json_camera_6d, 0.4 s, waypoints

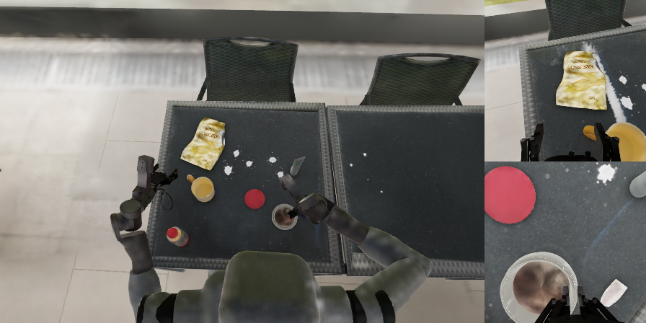R 213 202 1184, -9 21 97, 86 -48 18, 10. L -292 31 1107, 24 -52 82, 96 24 -12, 70. Camera 1231, -2 -39 -92
{"right": {"position": [0.213, 0.202, 1.184], "rotation": [-0.508, -0.850, 0.139, 0.857, -0.483, 0.181], "gripper": 0.010}, "left": {"position": [-0.292, 0.031, 1.107], "rotation": [0.137, -0.818, -0.559, 0.962, 0.244, -0.122], "gripper": 0.070}}

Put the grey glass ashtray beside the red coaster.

{"right": {"position": [0.188, 0.206, 1.194], "rotation": [-0.508, -0.850, 0.137, 0.856, -0.482, 0.185], "gripper": 0.000}, "left": {"position": [-0.292, 0.031, 1.107], "rotation": [0.137, -0.818, -0.559, 0.962, 0.244, -0.122], "gripper": 0.070}}
